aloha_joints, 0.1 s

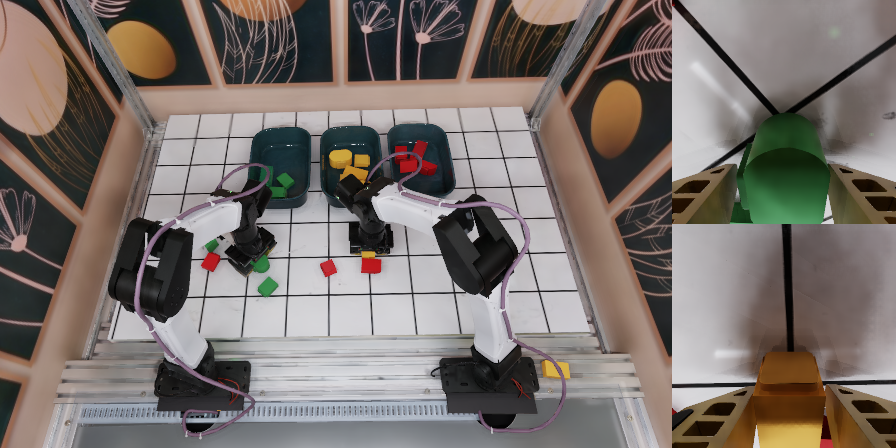R joints 40 117 82 -54 0 41, 294 -65 23, 1 1 -100, -3 -100 -1, 37. L joints -19 101 59 -49 0 -71, 272 211 23, -2 0 -100, 78 -62 -2, 50. Camera -162 -2 956, 50 2 -87, -1 -100 -2
[-0.325, 1.766, 1.034, -0.862, 0.000, -1.238, 0.54, 0.705, 2.050, 1.431, -0.939, -0.004, 0.715, 0.40]

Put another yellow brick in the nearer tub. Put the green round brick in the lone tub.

[-0.317, 1.755, 1.044, -0.890, 0.004, -1.245, 0.08, 0.704, 2.050, 1.450, -0.969, -0.004, 0.715, 0.00]
